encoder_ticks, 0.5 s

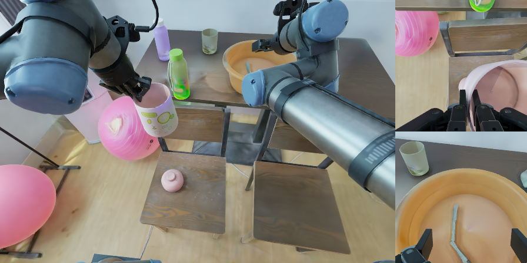R joints -67 -100 -96 -25 78 10, 726 -193 539, 76 10 -64, 13 -99 0, 87. L joints -83 -72 -100 -80 87 10, 444 207 559, 31 -1 -95, -6 -100 -1, 8. Camera 74 -9 923, 58 8 -81, 9 -100 -4
1290,913,954,1761,2936,2158,87,1108,1234,905,1138,3038,2156,8

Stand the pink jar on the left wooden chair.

1290,913,954,1761,2936,2158,88,1058,1129,802,1342,3048,2122,0
